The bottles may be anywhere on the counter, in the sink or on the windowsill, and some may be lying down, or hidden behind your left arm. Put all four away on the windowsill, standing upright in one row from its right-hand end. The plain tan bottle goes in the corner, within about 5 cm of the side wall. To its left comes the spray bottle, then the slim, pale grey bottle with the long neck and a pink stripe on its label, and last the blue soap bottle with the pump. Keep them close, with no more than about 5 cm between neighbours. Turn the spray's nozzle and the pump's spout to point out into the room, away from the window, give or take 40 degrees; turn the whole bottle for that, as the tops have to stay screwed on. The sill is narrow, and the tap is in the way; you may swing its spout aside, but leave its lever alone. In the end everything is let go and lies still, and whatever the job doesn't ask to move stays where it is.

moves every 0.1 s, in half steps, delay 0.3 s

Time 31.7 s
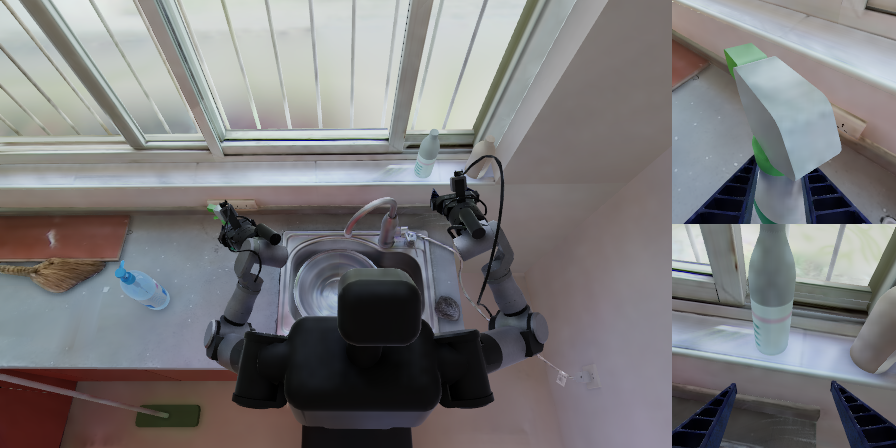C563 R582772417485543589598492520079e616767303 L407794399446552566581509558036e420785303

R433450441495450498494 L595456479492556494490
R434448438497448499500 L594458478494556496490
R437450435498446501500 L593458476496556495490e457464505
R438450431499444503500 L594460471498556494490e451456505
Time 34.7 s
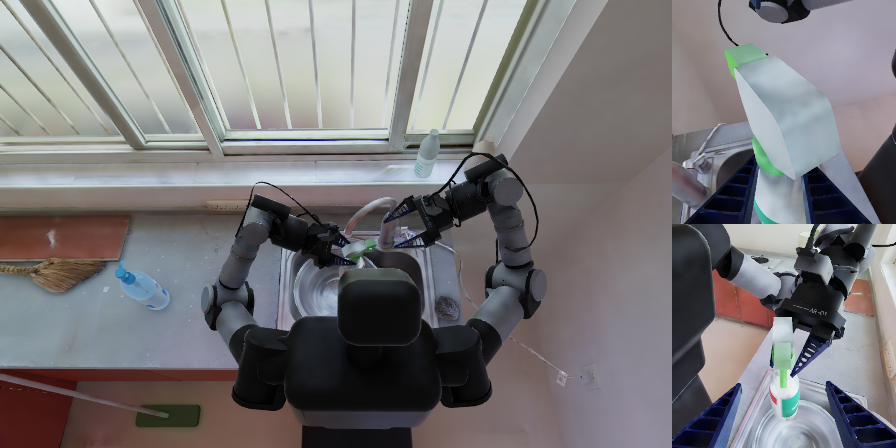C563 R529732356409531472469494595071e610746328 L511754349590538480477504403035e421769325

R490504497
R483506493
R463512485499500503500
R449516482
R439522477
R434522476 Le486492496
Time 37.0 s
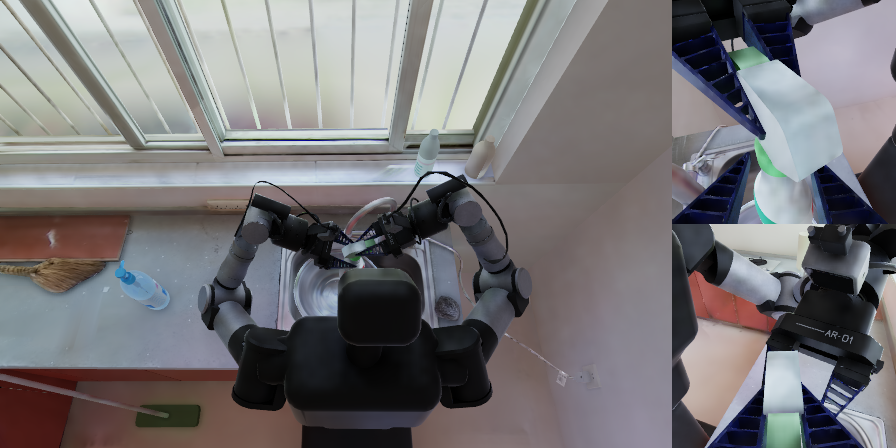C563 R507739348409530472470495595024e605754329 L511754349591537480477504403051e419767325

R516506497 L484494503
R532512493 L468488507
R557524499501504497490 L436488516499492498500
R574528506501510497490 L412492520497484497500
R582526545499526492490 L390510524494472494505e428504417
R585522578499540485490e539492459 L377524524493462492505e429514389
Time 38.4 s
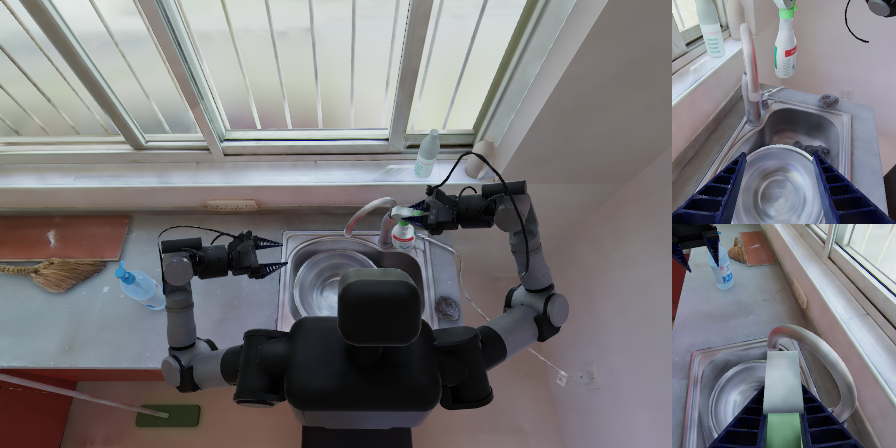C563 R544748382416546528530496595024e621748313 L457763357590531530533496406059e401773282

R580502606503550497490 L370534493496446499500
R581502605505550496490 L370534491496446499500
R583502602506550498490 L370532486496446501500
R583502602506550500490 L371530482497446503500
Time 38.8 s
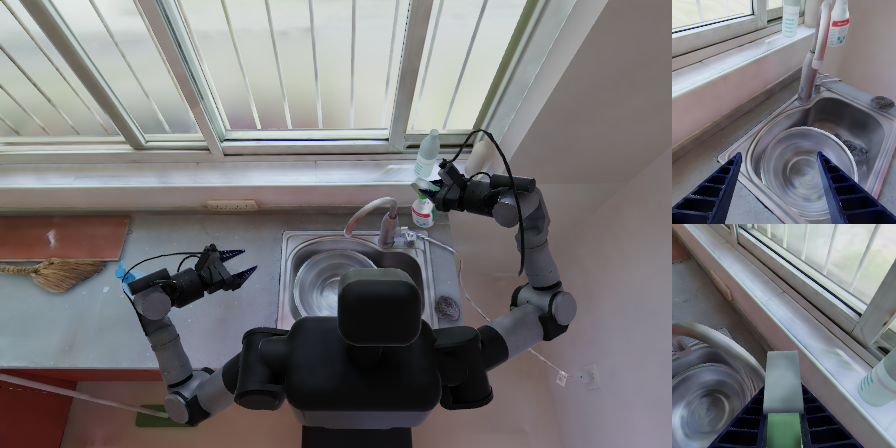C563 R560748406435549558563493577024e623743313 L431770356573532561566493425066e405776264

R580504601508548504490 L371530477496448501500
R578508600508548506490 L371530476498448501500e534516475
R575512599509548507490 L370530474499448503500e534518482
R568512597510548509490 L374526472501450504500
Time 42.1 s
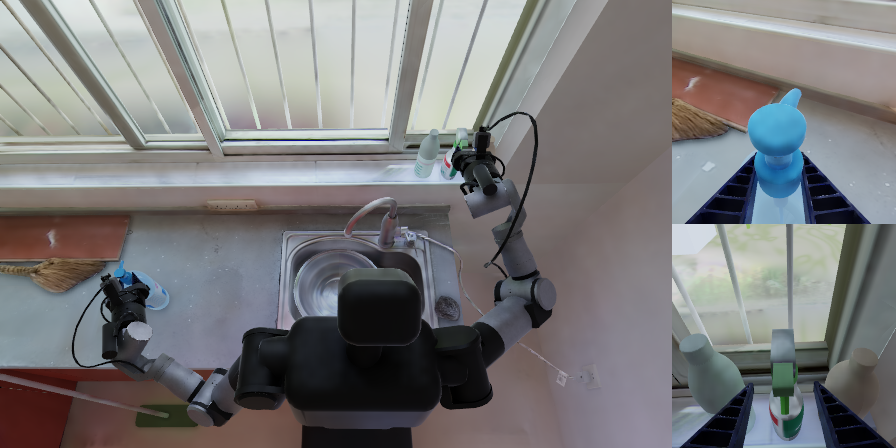C563 R597749439501535593600502499051e617748319 L329798356459532585590500544034e414784265

R408478414489462504508 L518420504498506501490
R405484423491458503507 L557422516497518499490
R403486428491456505500e509482490 L593436524496528495490
R401490431490454508506e503488497 L616450529495534493490
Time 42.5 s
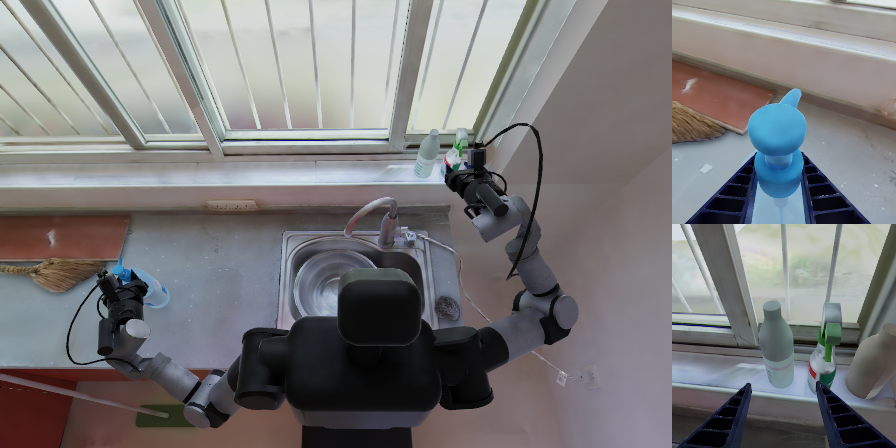C563 R579742415478542588597505522058e625744310 L332789356462534586591498541034e412782263

R402488433493454509505 L627460530494538496490
R400488433495452510505 L633470529494538496490
R401492431496450512500 L635476529494538494490
R406492431495450515500 L636478526495540493490e484482497
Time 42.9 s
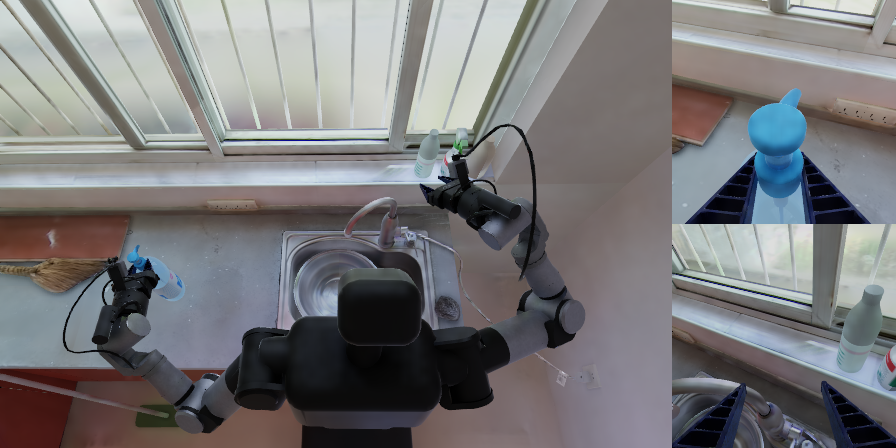C563 R560740401451545574586511550064e626742309 L351779361481538591597494522034e409779261

R406492431495448515500 L636480524495540493490e482484504
R407494429497448516500 L636484518494540494490
R409494428497448516500 L638480519496542495490
R423496438496454514500 L639480517498542494490
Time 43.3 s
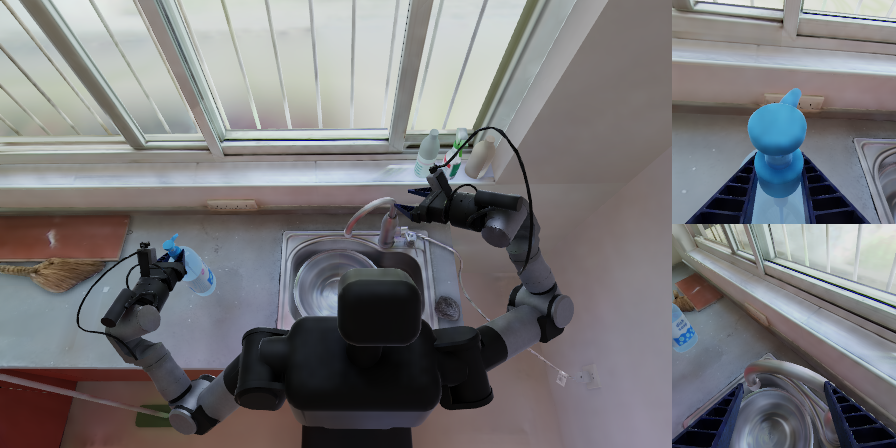C563 R536737384420540544555521581068e620747315 L383775367513542590599488491034e406776261

R436496446498462513500 L641480514498542494490
R457500462499474509500 L640480512498542494490
R472500476498484507500 L639480508498542494490
R488500489499492503500 L639478504498542494490
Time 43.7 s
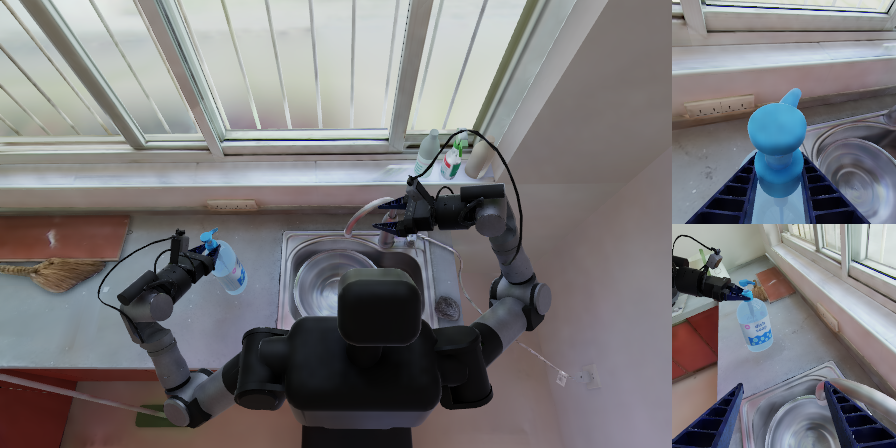C563 R521736371407532516525525593068e614752321 L409771370538543582592483465034e403775265

R497502499 L640476501498542494490
L641476497499542496490
L640476493499542496490
L638474489501542496490
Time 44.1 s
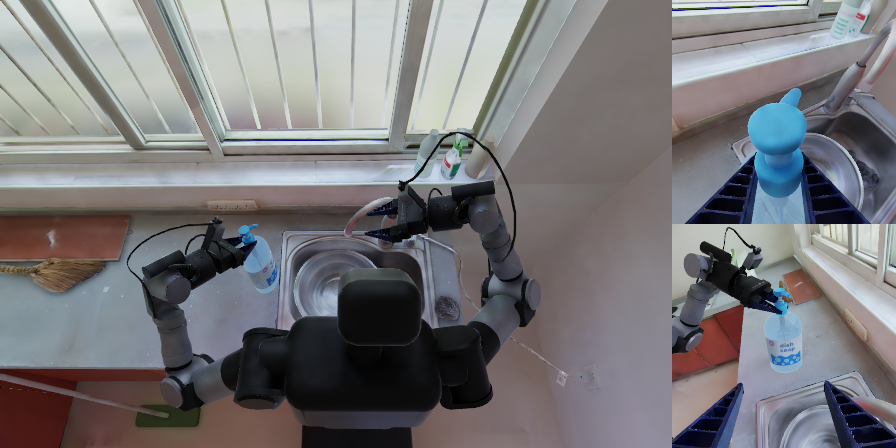C563 R515736367404529506514526595068e610755324 L438767372563542565577478440034e401773276

L638472488501540496490
L638472483499540498490
L638470481501540497490
L619472483501532497490
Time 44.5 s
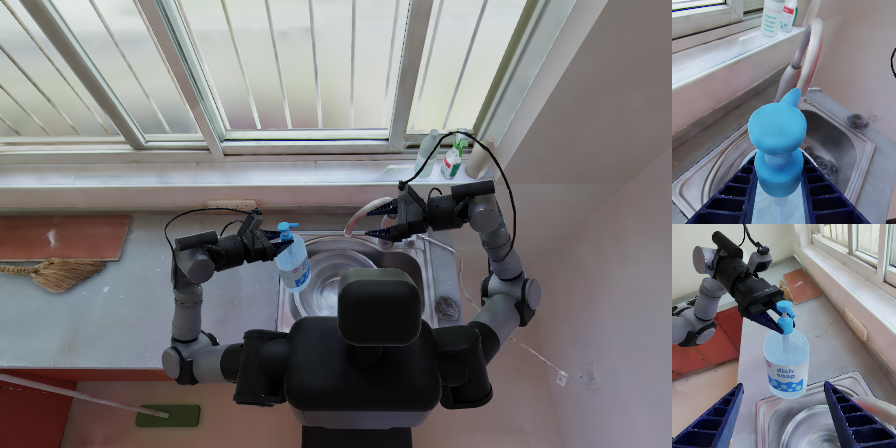C563 R515736367404529506514526595068e610755324 L467763370581540543555475420034e401771292

L602476483499528498490
L570482488500520500490
L546488492500512500490
L520494497
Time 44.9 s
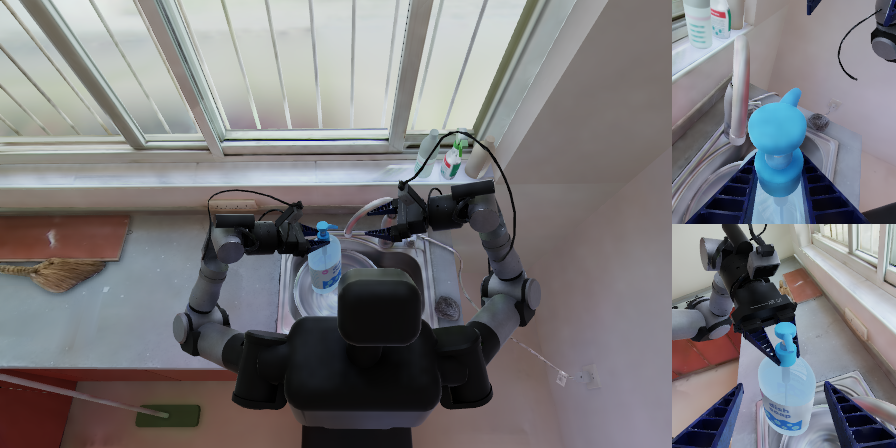C563 R516736367404529506514527595068e610755324 L493757367590539520532474409034e405768309

L506498498
hold
hold
R487506500501500502500
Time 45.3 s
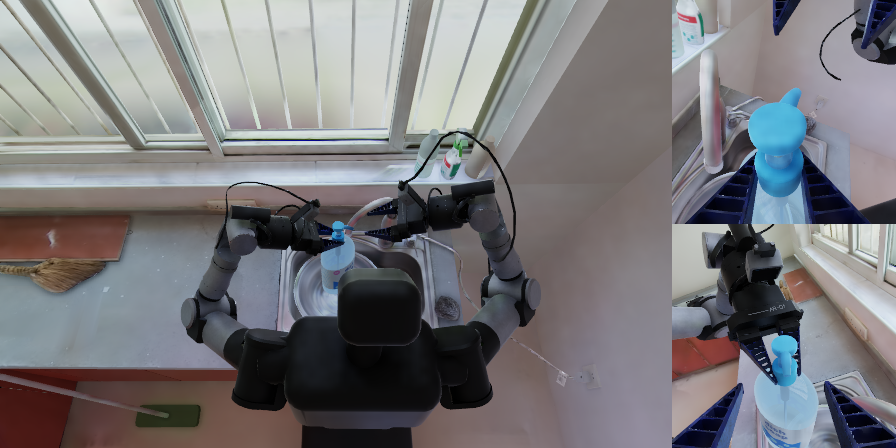C563 R516736367404529506514527595068e610755324 L501755365591539513525474407034e409767316

R477512500
R453520500499500504500
R435524502
R428524500
R426518501
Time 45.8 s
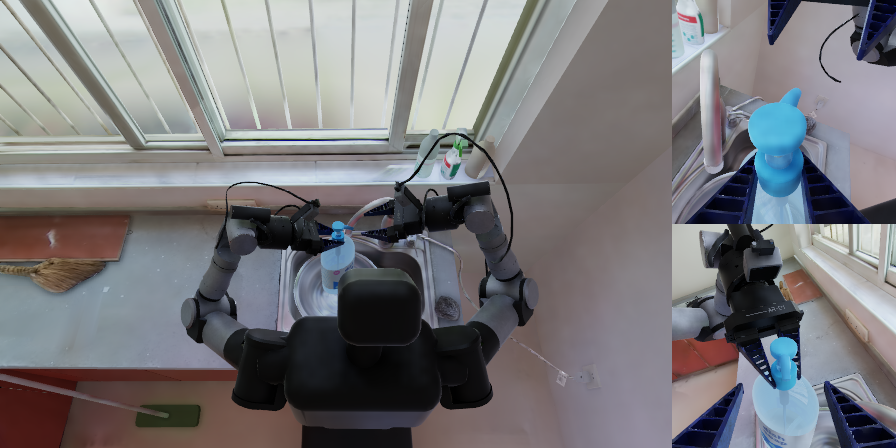C563 R512738367404528507514526595068e608756325 L501755365591539513525474407034e409767316

R444512498501500502486
R463508496500500500487
R480502498500500500460
R493498498501498502460
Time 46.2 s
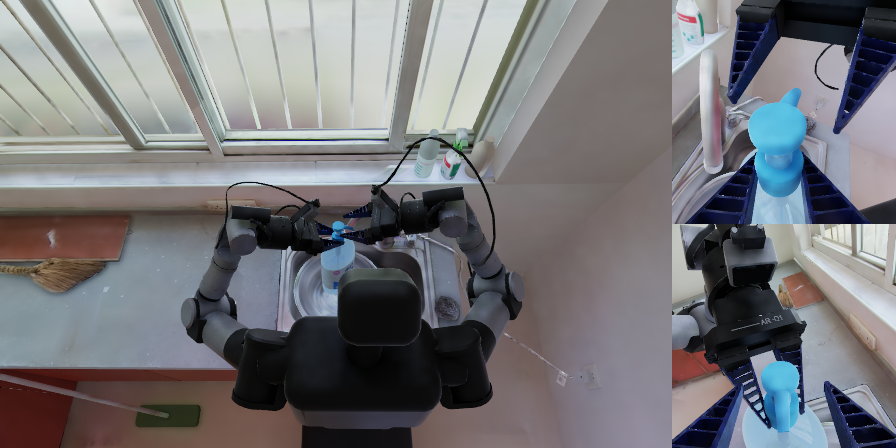C563 R497743368404526507514527595062e602760328 L501755365591539513525474407034e409767316

R498498501500500500460
R500498500500500500468
R499498498500500500469
R499498498500500500469
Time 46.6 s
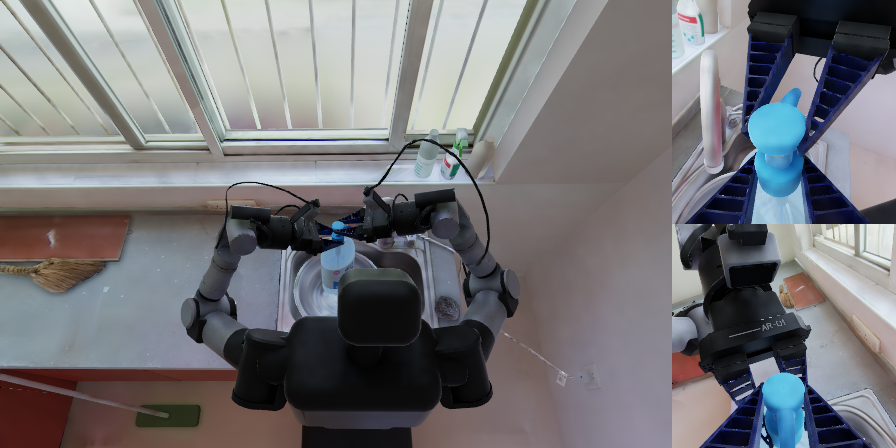C563 R495743368404527507514527595032e600760329 L501755365591539514525475407034e409767316

L500500500500500500519
L500500500500500500519
L500500500500500500516
hold
hold
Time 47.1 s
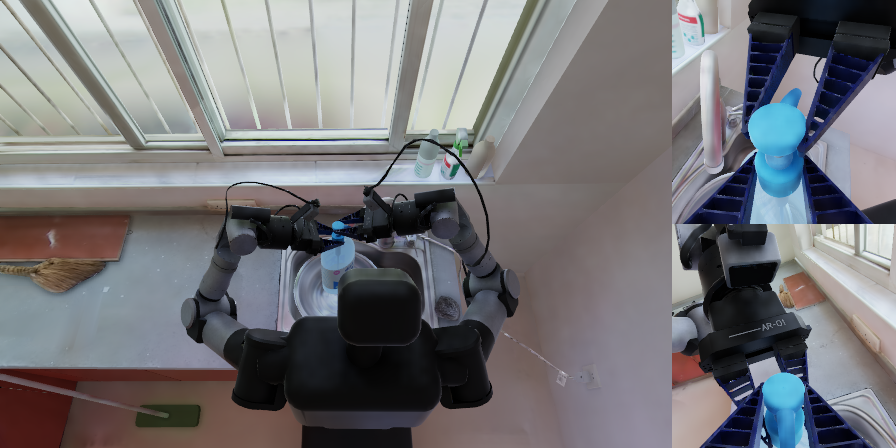C563 R495743368404527507514527595032e600760329 L501755365591539514525475407050e409767316

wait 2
R514506504 L487494498
R529514505 L473490497
R558520515501504497490 L447480495501498502519
R578522523500506494490 L427472492501500502519
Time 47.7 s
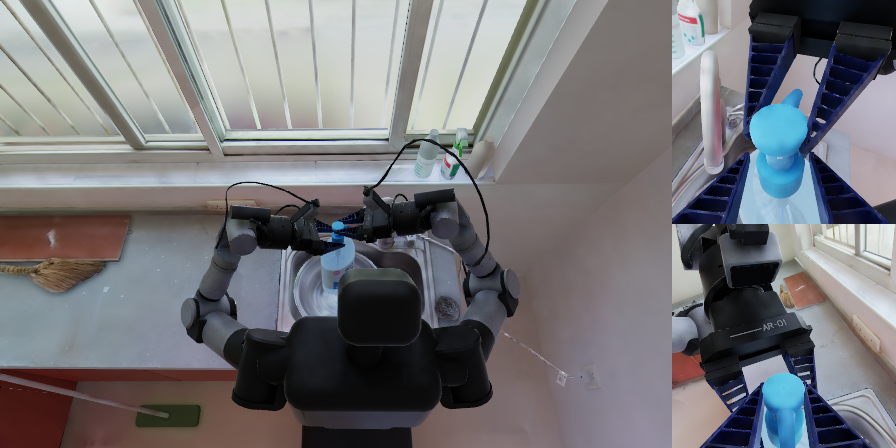C563 R495743368404527506514527595032e600760329 L501755365591539513525474407052e409766316

R598510544504516482490 L423470493500498500540
R610496559507524472490 L426472494500498500534
R607480568510530469490 L446480496500498500520
R602474572511532466490 L464486500
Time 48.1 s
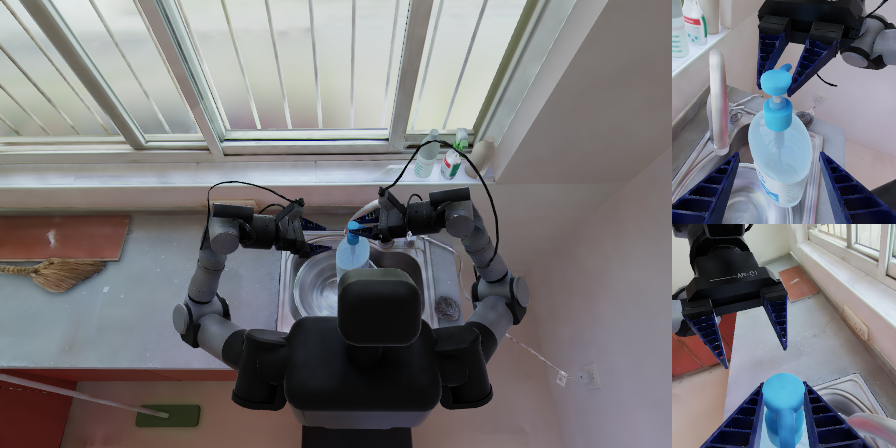C563 R508747371406531509518525595032e606759325 L490750363591539513524475406077e405764313

R596468574511534466490 L483496500
R593468578512538468490 L494500502
R584468583514540474490
R579468587513542476490 Le491490493
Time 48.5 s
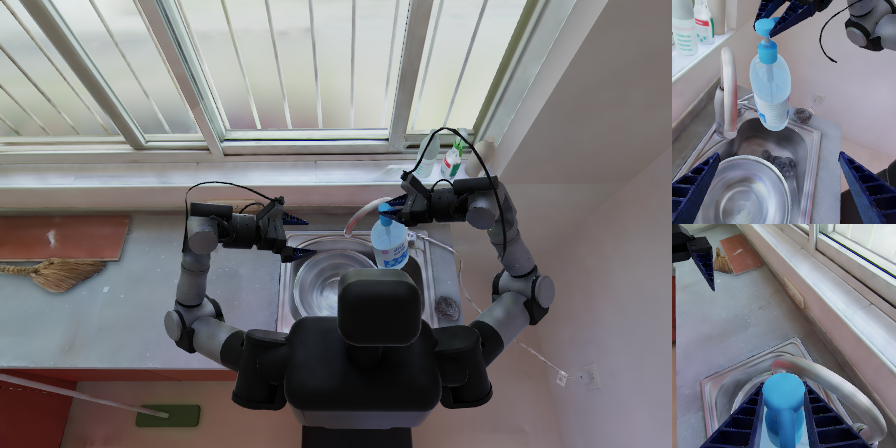C563 R532743387423553535546509588032e615743324 L480746362591539514525474407103e401761310

R562470597514542485490 Le489488493
R546472607516544492490
R520482612516542503490
R499486613516540509490
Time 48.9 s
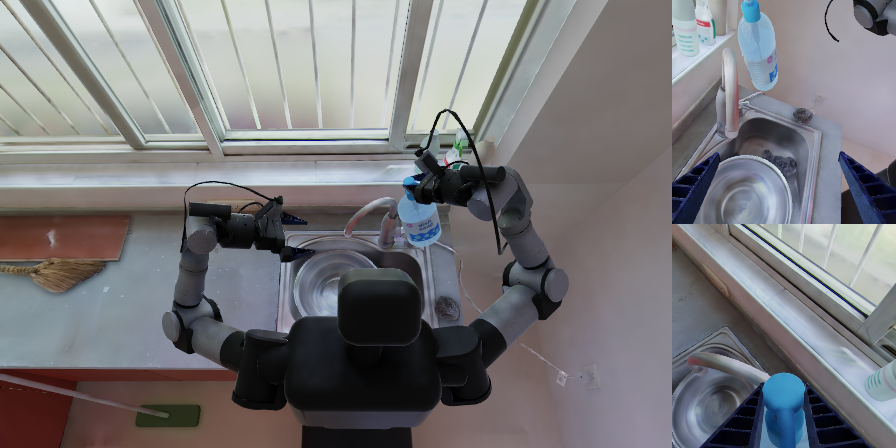C563 R549736406448559562572490569032e615733326 L480746362591539514525474407103e401760310

R486496611516538516490
R477500610517536519490
R473510605516534520490
R474514600516532520490
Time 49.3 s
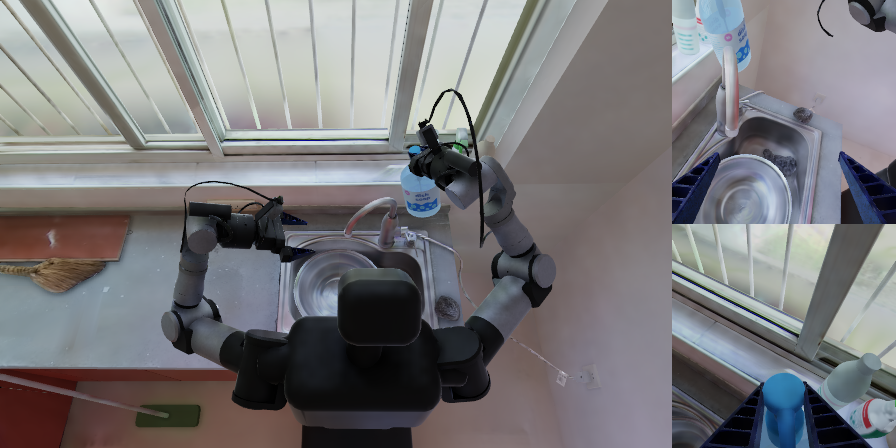C563 R552733428466550580589488545032e608731332 L480746362591539514525474407103e400760310

R482516583515526514490
R489518565513520508490
R496514544508514506490
R497512527505510502490
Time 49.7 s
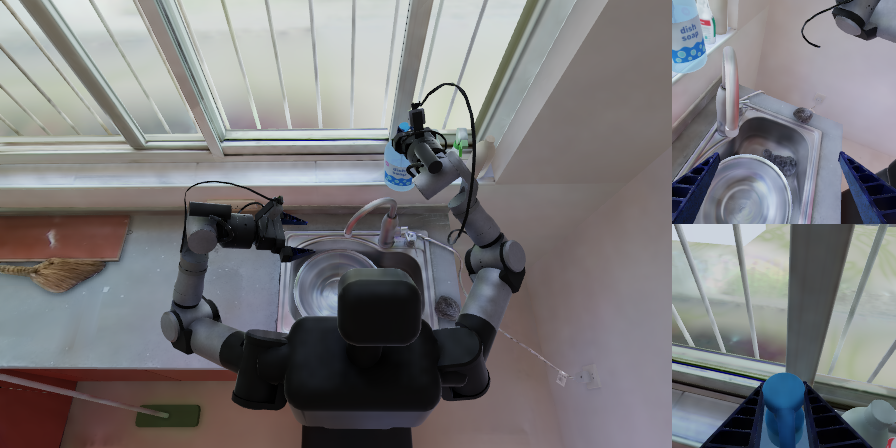C563 R547734451484533593598498518032e594737341 L480746362591539514525474407103e400760309

R501502515504506501490
R498502505
hold
hold
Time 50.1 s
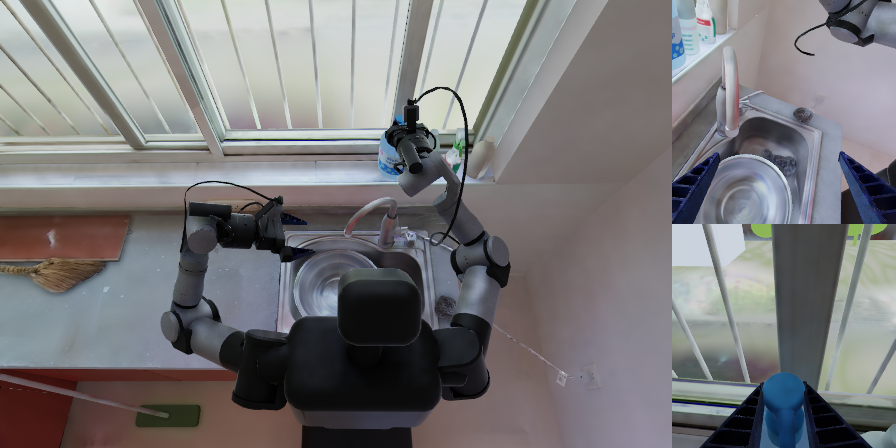C563 R546736458490528596599500510032e588739343 L480746362591539514525474407103e400760309

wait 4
R499510498
R501518496
R498520494
R499512496
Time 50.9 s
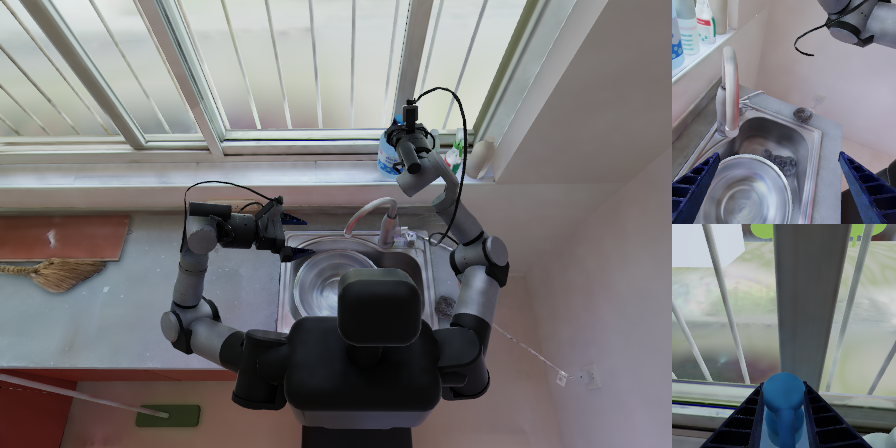C563 R546736458491527596600500510032e587740343 L480746362591539514525474407103e400760309

R499506496502498499521
R499502498502498499521
R502500499500500500517
hold
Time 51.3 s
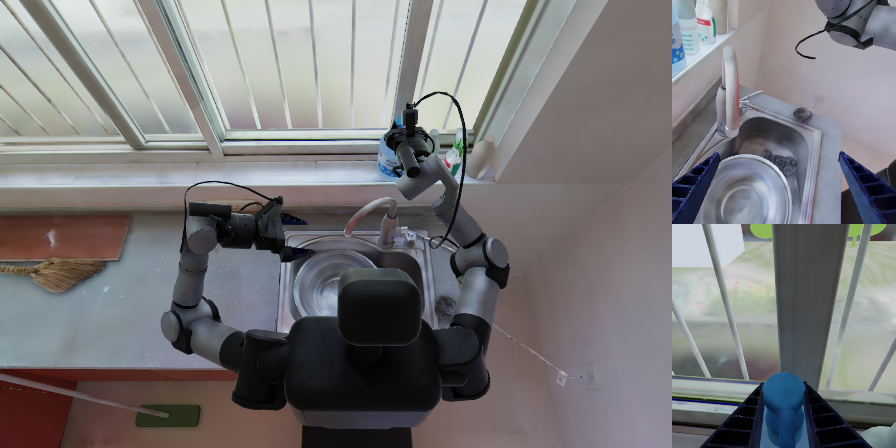C563 R546739457490527596599500511034e588742342 L480746362591539514525474407103e400760309

R502504499
hold
hold
R502498487
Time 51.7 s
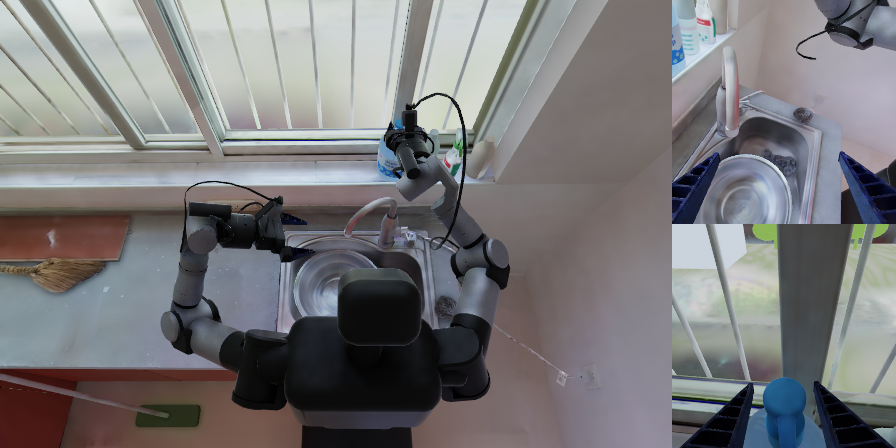C563 R546739457490527596599500511051e589742342 L480746362591539514525474407103e400760309

R503494473
R504484446
R506478426
R506466402502498499521
R506460385502498499521
R503454395502498499540
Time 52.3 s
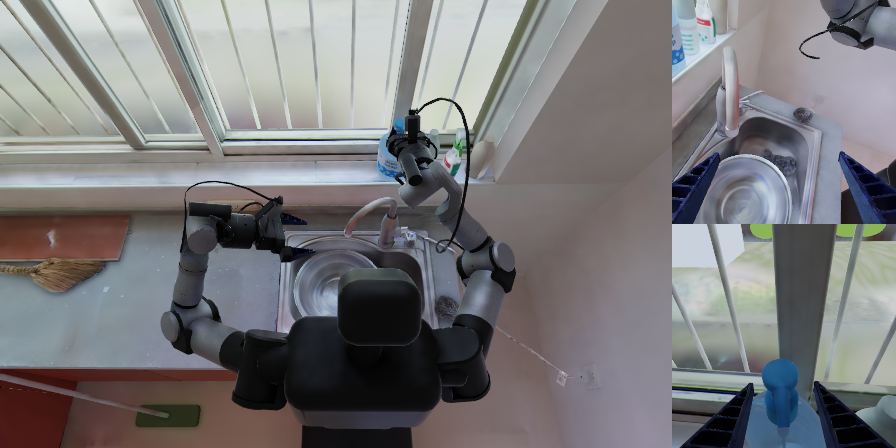C563 R548737449491527596600500510051e594743340 L480746362591539514525474407103e400760309

R502454410502498499532
R503464437502498499518
R501474460
R500488481
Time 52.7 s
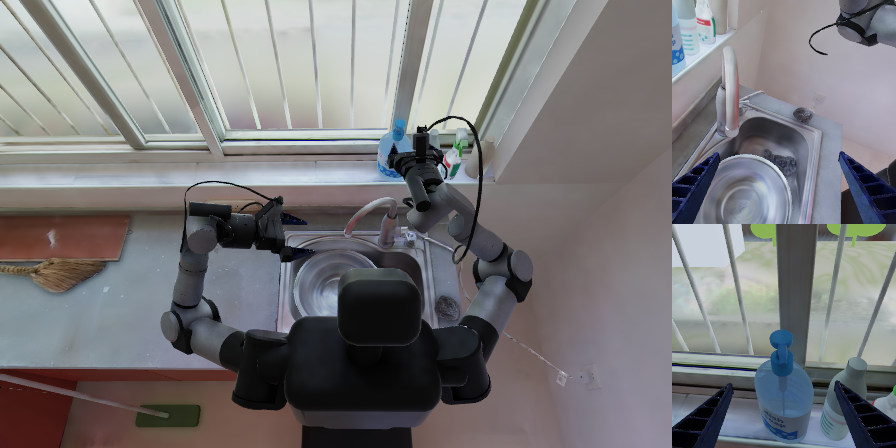C563 R550729426491527596600500510100e603741335 L480746362591539514525474407103e400760309

R498494494
hold
hold
hold
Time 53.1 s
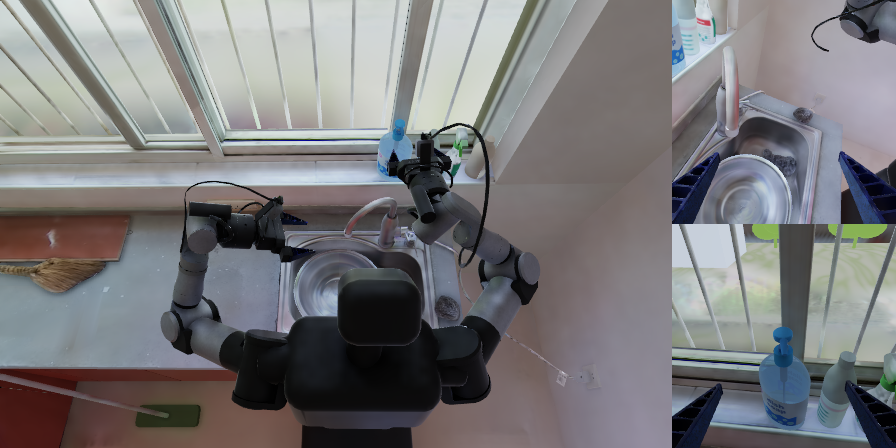C563 R550726421490527596599500511102e605740334 L480746362591539514525474407103e400760309

hold
hold
hold
hold
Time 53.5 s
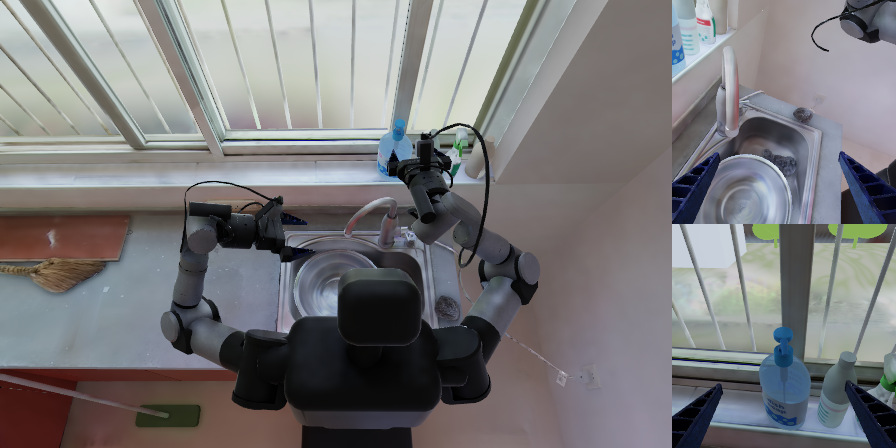C563 R550726421490527596599500511102e605740334 L480746362591539514525474407103e400760309

hold
hold
hold
hold
